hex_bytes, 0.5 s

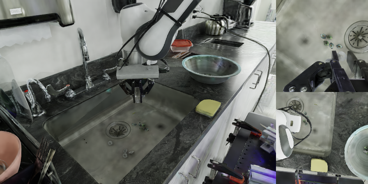R -14 396 597, 1 100 3, -100 1 2, 21. Camera 572, -2 52 86, 100 3 0

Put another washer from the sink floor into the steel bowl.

6525596837F08097FEFFF
